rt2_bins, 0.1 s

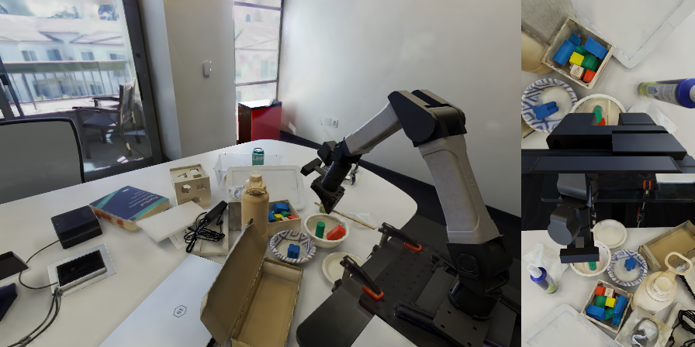R 410 -146 113, 32 -3 -95, 9 -99 6, 7. Camera 45 524 637, 65 -60 -47, -67 -74 3

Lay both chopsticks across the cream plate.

0 126 131 127 129 128 143 251
